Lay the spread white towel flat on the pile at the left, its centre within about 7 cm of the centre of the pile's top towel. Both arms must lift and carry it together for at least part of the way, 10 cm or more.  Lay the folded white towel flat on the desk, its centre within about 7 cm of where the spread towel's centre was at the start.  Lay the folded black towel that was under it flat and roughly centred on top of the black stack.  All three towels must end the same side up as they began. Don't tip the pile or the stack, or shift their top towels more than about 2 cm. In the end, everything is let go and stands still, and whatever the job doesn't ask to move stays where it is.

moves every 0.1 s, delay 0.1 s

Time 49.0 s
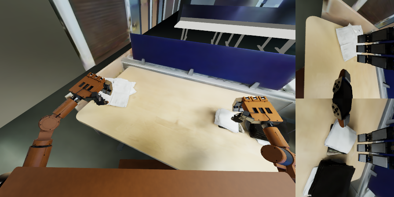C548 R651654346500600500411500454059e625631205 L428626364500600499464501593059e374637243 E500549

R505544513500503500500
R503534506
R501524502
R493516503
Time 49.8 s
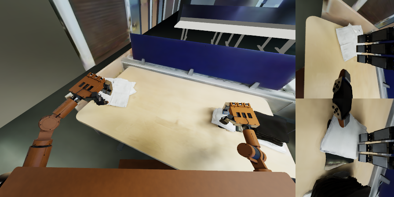C548 R644672352501600501410501457059e619635212 L428626364500600499464501593059e374637243 E500549

R461503508
R456503510
R452503511
R450503512
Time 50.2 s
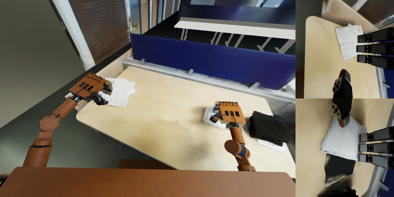C548 R626673356500600500410500457059e603638215 L428626364500600499464501593059e374637243 E500549

R450502512
R446501512
R444501513
R444500513
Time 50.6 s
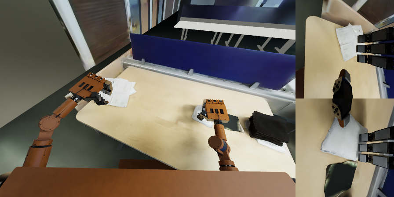C548 R605674362501600501410501457059e585638221 L428626364500600499464501593059e374637243 E500549

R444499513
R443499513
R444499513e474493514
R444499513e478493515
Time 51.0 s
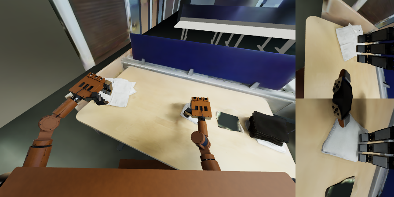C548 R581674368501600500410501457059e570635227 L428626364500600499464501593059e374637243 E500549

R443499514
R444499514
R444499513
R449498512
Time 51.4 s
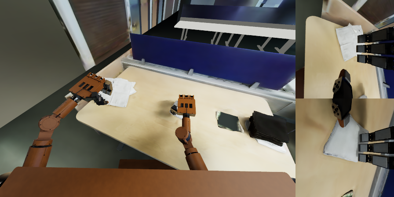C548 R558674375500600500410501457059e562632234 L428626364500600499464501593059e374637243 E500549

R454498511e493495522
R470498508e501500517
R483499505
R494499502
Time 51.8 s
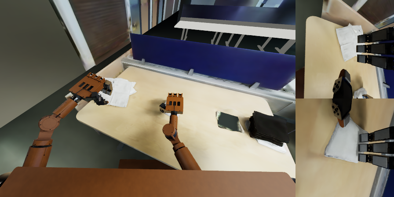C548 R543674378500600501410500456059e558630241 L428626364500600499464501593059e374637243 E500549

hold
hold
hold
hold
R500485500
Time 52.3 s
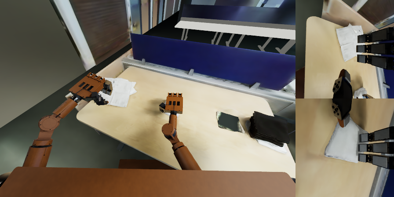C548 R543674378500600501410500456059e558629241 L428626364500600499464501593059e374637243 E500549

R500470501
R513462495
R526458490
R542476482500499501500
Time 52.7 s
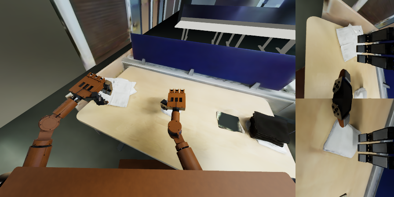C548 R549659376501600500410501456059e557629234 L428626364500600499464501593059e374637243 E500549

R553492477501498501500
R559498475500498500500e509501470
R559499475
R557497476500498500500
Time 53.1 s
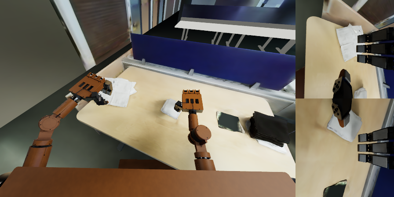C548 R573656366500600501411500454059e558629223 L428626364500600499464501593059e374637243 E500549

R558498476
R559497476500499500500
R559497475500498500500
R559497475e543517485
